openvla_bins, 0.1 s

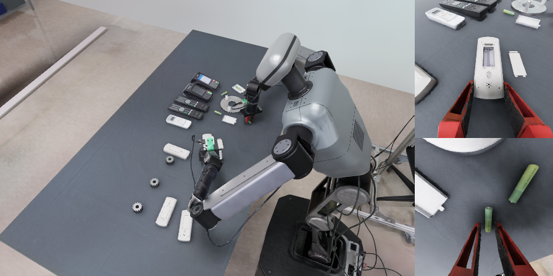R 230 -94 1584, 0 65 76, 92 -29 25, 21. L 9 71 1449, -8 -17 98, 100 -7 7, 49. Camera 1167, 0 -64 -76

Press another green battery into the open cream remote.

128 128 128 128 128 128 54 128 128 128 128 128 128 13
